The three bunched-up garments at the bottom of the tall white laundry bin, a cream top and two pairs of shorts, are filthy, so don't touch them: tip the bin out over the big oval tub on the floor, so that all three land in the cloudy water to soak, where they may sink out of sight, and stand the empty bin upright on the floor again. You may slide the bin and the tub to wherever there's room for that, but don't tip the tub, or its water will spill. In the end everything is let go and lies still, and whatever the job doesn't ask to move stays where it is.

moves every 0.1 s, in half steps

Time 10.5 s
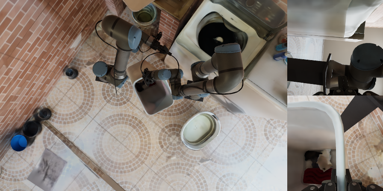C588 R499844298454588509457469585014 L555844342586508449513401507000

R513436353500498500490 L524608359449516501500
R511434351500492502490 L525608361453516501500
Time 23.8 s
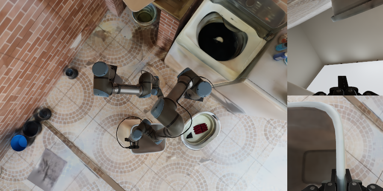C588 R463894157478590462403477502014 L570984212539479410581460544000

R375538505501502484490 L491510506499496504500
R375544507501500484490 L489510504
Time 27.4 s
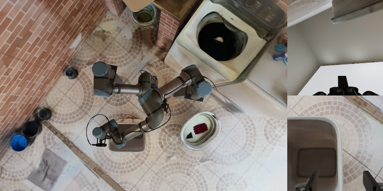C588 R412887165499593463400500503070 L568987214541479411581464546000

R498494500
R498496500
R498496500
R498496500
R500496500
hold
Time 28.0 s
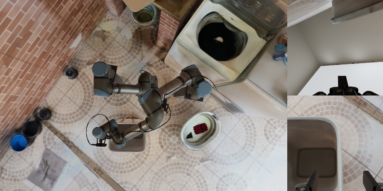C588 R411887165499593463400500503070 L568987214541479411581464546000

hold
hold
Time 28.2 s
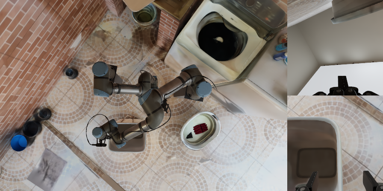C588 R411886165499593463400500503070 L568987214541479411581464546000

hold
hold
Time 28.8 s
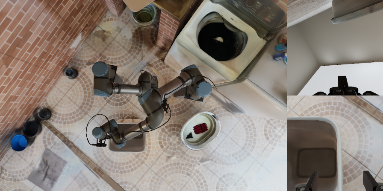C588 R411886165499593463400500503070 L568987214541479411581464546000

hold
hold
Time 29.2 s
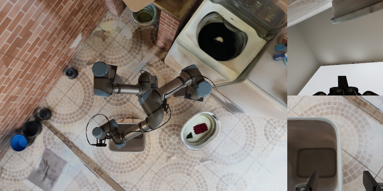C588 R411886165499593463400500503070 L568987214541479411581464546000

done
